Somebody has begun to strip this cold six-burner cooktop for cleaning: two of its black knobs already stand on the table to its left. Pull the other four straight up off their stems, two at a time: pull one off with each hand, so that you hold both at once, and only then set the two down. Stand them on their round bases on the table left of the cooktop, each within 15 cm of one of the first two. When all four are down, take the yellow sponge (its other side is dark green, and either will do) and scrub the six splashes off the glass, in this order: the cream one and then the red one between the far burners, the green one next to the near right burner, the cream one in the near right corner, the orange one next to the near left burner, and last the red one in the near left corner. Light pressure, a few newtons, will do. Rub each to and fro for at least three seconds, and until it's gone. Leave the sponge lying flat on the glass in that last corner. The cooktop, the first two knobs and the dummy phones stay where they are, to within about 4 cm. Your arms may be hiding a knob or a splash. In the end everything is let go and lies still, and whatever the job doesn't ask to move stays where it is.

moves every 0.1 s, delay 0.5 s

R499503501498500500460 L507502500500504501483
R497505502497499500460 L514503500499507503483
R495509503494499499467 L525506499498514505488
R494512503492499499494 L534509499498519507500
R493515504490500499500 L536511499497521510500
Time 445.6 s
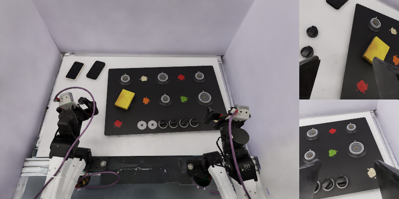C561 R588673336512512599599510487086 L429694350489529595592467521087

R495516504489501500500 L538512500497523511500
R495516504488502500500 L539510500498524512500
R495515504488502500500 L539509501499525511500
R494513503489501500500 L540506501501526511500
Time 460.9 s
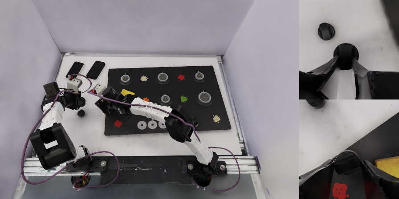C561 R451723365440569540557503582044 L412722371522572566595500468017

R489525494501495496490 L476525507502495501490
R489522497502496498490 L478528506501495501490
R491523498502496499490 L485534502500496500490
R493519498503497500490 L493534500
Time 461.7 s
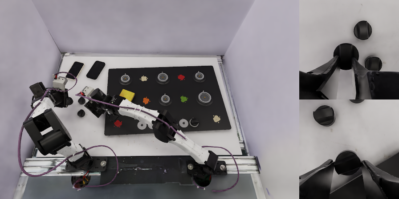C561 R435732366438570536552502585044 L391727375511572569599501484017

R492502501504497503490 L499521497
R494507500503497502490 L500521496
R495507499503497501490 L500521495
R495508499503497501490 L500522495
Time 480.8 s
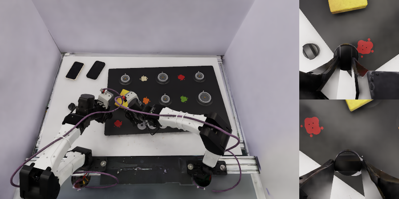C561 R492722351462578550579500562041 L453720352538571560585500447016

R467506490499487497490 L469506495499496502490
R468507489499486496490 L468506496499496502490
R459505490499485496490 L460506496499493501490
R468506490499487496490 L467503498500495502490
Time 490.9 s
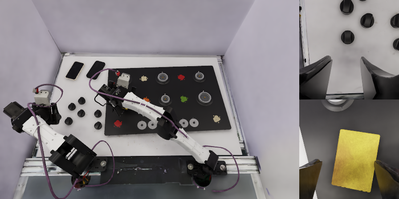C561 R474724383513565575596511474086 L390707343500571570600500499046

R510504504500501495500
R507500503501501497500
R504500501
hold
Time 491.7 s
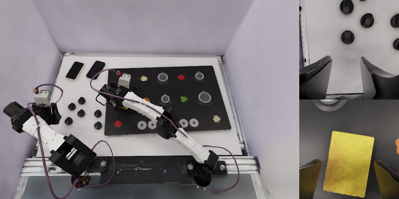C561 R477726384517566574596505473086 L390707343500571570600500499046

hold
hold
hold
hold
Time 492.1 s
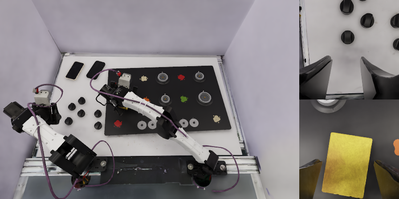C561 R478726385518565574596504473086 L390707343500571570600500499046

hold
R498502499501500500500
R497503499503501499500
R498506499
R499509500502501499500
R497509499
R495508499500500501500
R495505499
R495507499
R495505499500500501500
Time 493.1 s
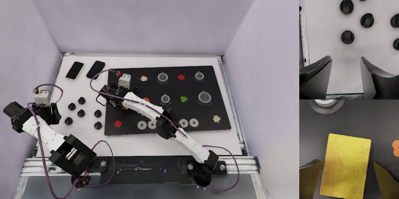C561 R479727385520564574596503472086 L390707343500571570600500499046

R495504499
R495506499
R496505498
R496503498
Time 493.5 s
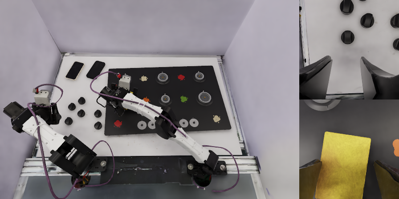C561 R479730385521564574596500472086 L390707343500571570600500499046

R496504498
R496504498
R496503498
R496502498
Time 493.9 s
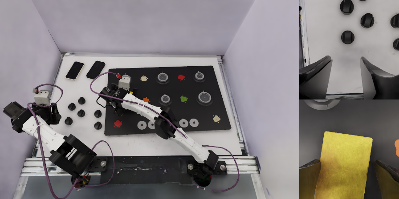C561 R479731385522564574596500472086 L390707343500571570600500499046

R496501498
R496500498
R496498498
R497498499
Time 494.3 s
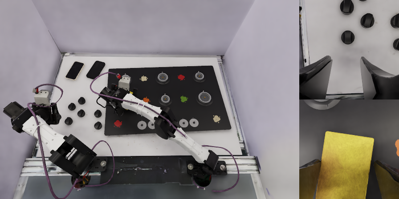C561 R479732385522564574596500472086 L390707343500571570600500499046

R498498500
R499498501
hold
hold
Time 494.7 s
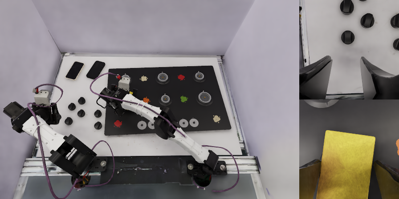C561 R479733385522564574596499472086 L390707343500571570600500499046

hold
hold
R501499500500500500460
R500498500500500500460
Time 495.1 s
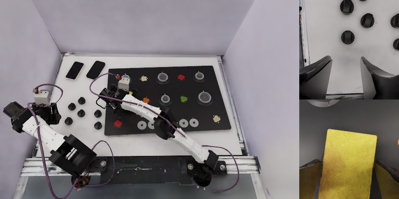C561 R478733385521564574596500472086 L390707343500571570600500499046

R500497500500500500460
R500497500500500500460
R500497500500500500460
R500497500500500500460
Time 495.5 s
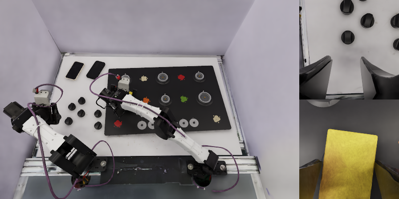C561 R478733385521564574596500472081 L390707343500571570600500499046

R500491500500500501490
R500485500501500502490
R499477501502500503490
R500471500503500504490
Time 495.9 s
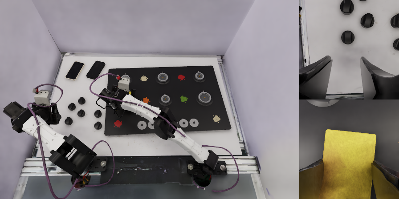C561 R478733385521564574596500472071 L390707343500571570600500499046

R500464501504500505490
R499457501505500506490
R499460501504500506490
R500468500504500504490
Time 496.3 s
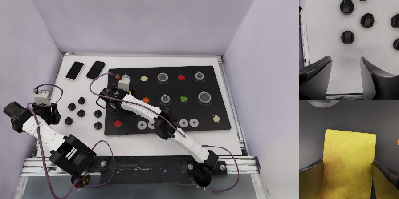C561 R478732385521564574596500472071 L390707343500571570600500499046

R500475500503500503490
R500478500503500503490
R500478500503500503490
R500478500503500503490
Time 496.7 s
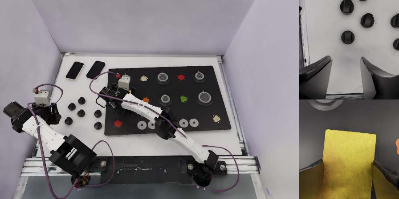C561 R478729385520563575596503472071 L390707343500571570600500499046

R500480500503500503490
R501487500
R500497500
R499506501
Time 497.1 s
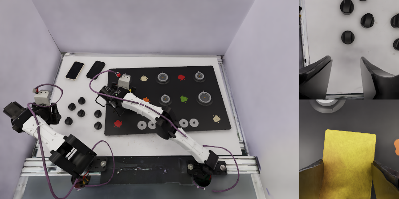C561 R478727385520563575596503472071 L390707343500571570600500499046

R499508501
R499508501
R499508501
R500506501
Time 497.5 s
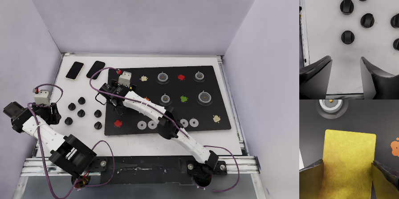C561 R478720385517562577596508472071 L390707343500571570600500499046

R500506501
R500506501
R500506500
R500506500
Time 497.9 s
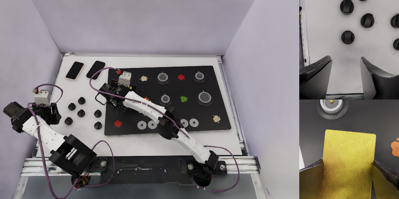C561 R478720385517562577596508472071 L390707343500571570600500499046

R500506500
R500506500
R500504500
hold
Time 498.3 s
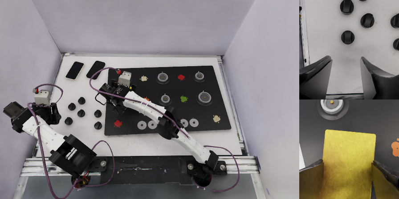C561 R478720385517561577596509472071 L390707343500571570600500499046

hold
R500498500
R500498500
R507499513499494499490
R515499526498487498490
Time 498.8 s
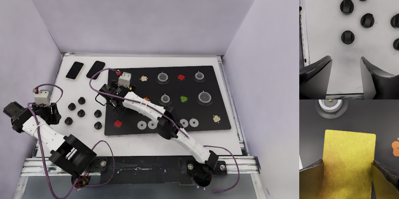C561 R478722385518561577596507472071 L390707343500571570600500499046

R515499525498487498490
R515483535499484503490
R509468543501481508490
R505468535501479508490
R507471537500477506490
R508476538500475505490
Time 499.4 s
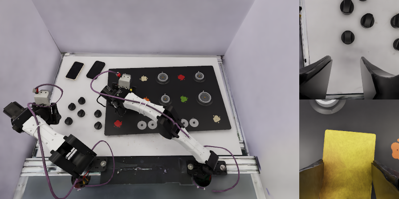C561 R481728386519563576597499477071 L390707343500571570600500499046

R505479532500476504490
R508480533500474504490
R509477535500473504490
R505475531500474505490
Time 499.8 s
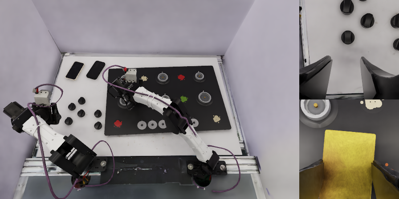C561 R489728397511565575599497488071 L390707343500571570600500499046

R508475534500474505490
R508476536501473505490
R502476533502474505490
R502499524499477504490
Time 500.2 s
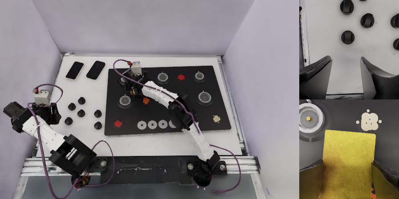C561 R494730407501568574600496503071 L390707343500571570600500499046

R501525514496480501490
R498537505494483500490
R496543500494487500490
R494540497496490502490
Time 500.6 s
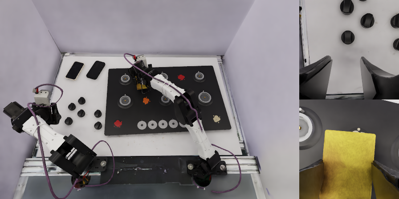C561 R500728417488571570598496521071 L390707343500571570600500499046

R495531498498493503490
R496522512499494504490
R498517524499496503490
R499513536499496503490
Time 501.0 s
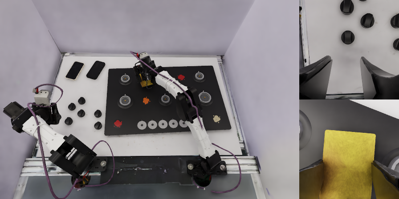C561 R504733424479573565593496535071 L390707343500571570600500499046

R503514530497497501490
R506518498493496499490
R507523468490495498490
R505525448489494497490
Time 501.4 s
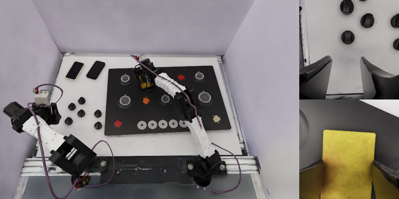C561 R503737426476572566592496538070 L390707343500571570600500499046

R506522450488494497490
R501526447488494498490
R498529444487494498490
R499530434486494498490
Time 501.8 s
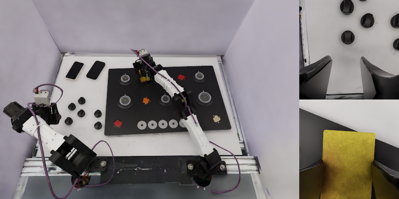C561 R502737437474567570593497537070 L390707343500571570600500499046

R498530439485494497490
R498528466487495498490
R500525494489496498490
R502521514491497499490
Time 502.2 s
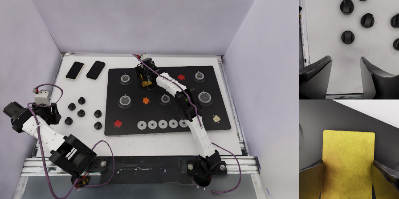C561 R504737429474568569592497538070 L390707343500571570600500499046

R501520516492498499490
R505519521493498499490
R508516525494498499490
R508514533496498500490
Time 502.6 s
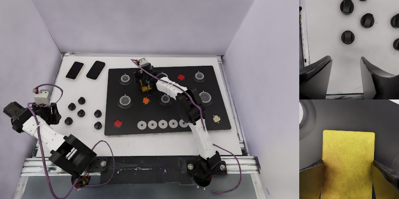C561 R503737420473570567592497540070 L390707343500571570600500499046

R509514526496498499490
R509517497494497498490
R507521469491495497490
R505523450489494497490
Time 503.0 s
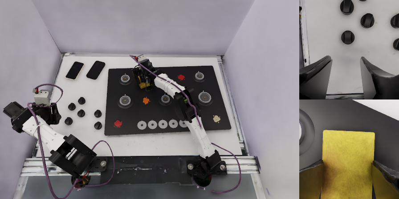C561 R501737426473569567592498540070 L390707343500571570600500499046

R506521452489494497490
R501526447488494497490
R498528443488494497490
R499530434486494497490
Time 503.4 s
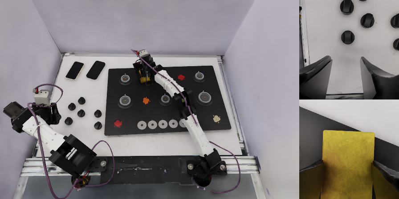C561 R502737437474567569593498537070 L390707343500571570600500499046

R498530440486494497490
R499527467487495498490
R501524495489496498490
R502521514491497499490
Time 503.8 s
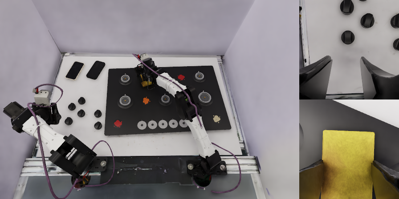C561 R504737429474568568592497538070 L390707343500571570600500499046

R501520516492497499490
R505518521494498499490
R509516525494498499490
R508513534496498499490
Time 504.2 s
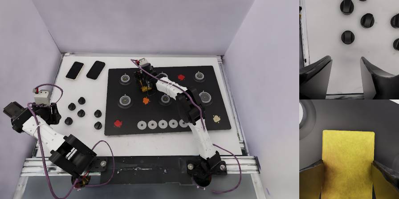C561 R503737420474570567592497540070 L390707343500571570600500499046

R509513527496498499490
R509517497494497498490
R508521467491495497490
R505523449489494497490
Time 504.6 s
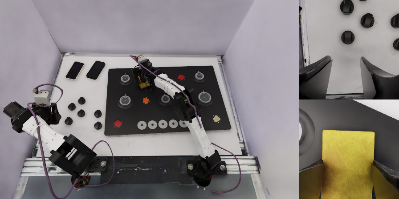C561 R501737427473569567592498540070 L390707343500571570600500499046

R506521452489494497490
R501525448488494497490
R498528444488494498490
R498530435486494497490
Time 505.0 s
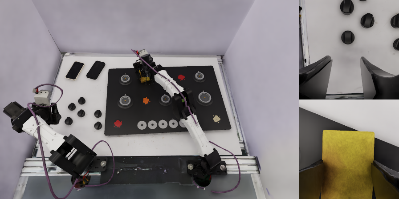C561 R502737437474567569593498537070 L390707343500571570600500499046

R498529439486494497490
R498528462487495497490
R500527481488496498490
R502524493489497498490
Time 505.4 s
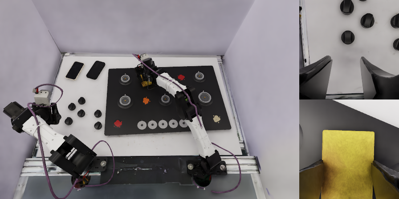C561 R504737430474568568592497538070 L390707343500571570600500499046

R502523498490497499490
R502522500491497500490
R502522499491496500490
R504521499491497500490
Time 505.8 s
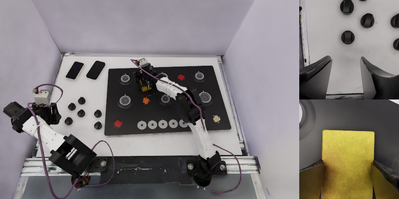C561 R503737420474569567592496540070 L390707343500571570600500499046

R504521500492497500490
R505521499492497500490
R505520500493497500490
R506520499493497500490
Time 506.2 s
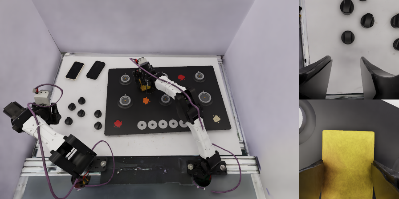C561 R502738422474570566592496540070 L390707343500571570600500499046

R506520497493497499490
R506520495493497499490
R506519495493497499490
R506519494493497499490
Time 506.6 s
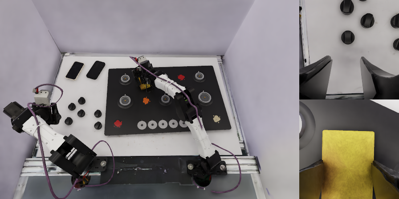C561 R501738424473570566592497540070 L390707343500571570600500499046

R506519494493497499490
R505519494494497499490
R505518494494498498490
R505518493495499498490
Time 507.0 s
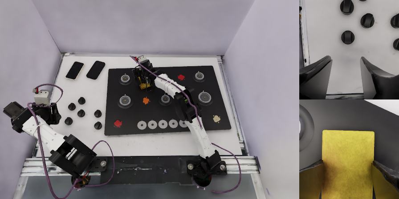C561 R501738425473571566592498540070 L390707343500571570600500499046

R505518493495499498490
R505518493495499498490
R505518493495499498490
R505518493495500498490
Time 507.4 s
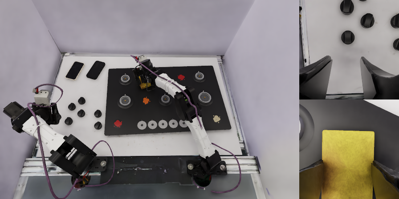C561 R502738425471571564591499542070 L390707343500571570600500499046

R504517493495500497490
R504517493496500497490
R504499494497500498490
R503480495498500499490
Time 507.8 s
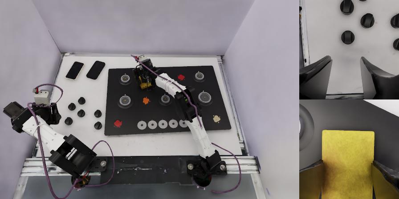C561 R502738426470571564591500542070 L390707343500571570600500499046

R502458496499500500490
R500437497501500501490
R508426503504502503490
R516419510508503505490
R529435512509506505490
R539444513509507506490
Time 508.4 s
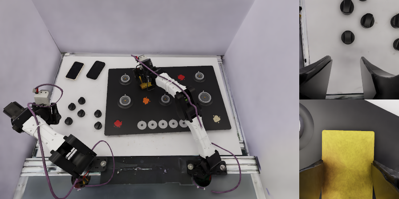C561 R502738425471573562590499543069 L390707343500571570600500499046

R541444514511507507490
R538445516513507508490
R533446520516506508490
R531448521517506508490
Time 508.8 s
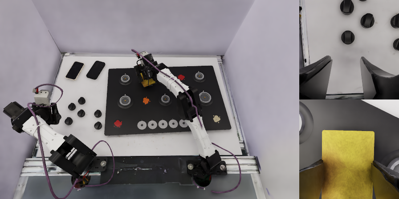C561 R505731424474576559591499542069 L390707343500571570600500499046

R531449521517505507490
R534449523517506507490
R538452525517507506490
R538454524516507506490
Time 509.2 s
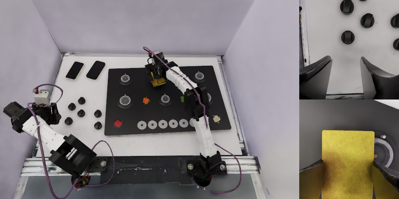C561 R522732425482580557594498533069 L390707343500571570600500499046

R536455522516506505490
R535457520515506504490
R537461518514506504490
R538464518513506503490
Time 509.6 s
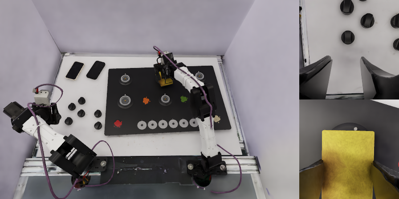C561 R535733426485580559596499526069 L390707343500571570600500499046

R537465518513506503490
R526472517513504503490
R515484513512502502490
R506489509511500502490
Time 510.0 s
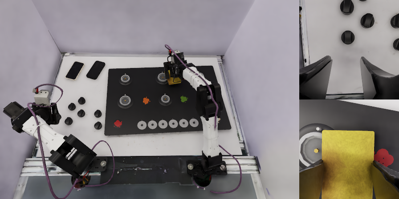C561 R551734429490578562599499517069 L390707343500571570600500499046

R500501504507500501490
R500513500504500501490
R500517498
R499513511502500501490
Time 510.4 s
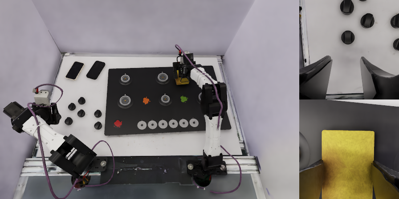C561 R564737431495578563600499509069 L390707343500571570600500499046

R498509523502500500490
R497504536503500500490
R498505531
R499510500498500500490
